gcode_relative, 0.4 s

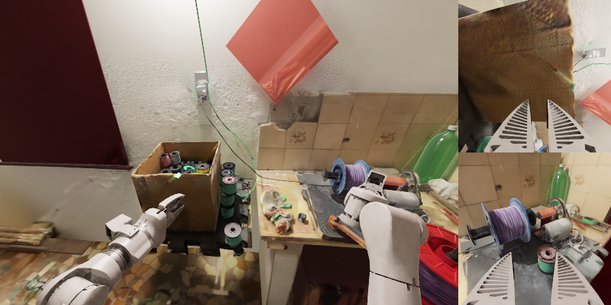R 399 -466 158, 63 -60 -49, -69 -72 0, 79. L 366 198 182, 93 -31 -18, 14 -14 98, 31. Base. Camera -118 27 613, 89 0 -45, 0 -100 0

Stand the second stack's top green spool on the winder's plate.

T1 G91 G1 X7.0 Y58.2 Z-0.7 A-0.1 B-0.2 C10.0 S80.4
T2 G91 G1 X0.0 Y0.0 Z0.0 A0.0 B0.0 C0.0 S31.6
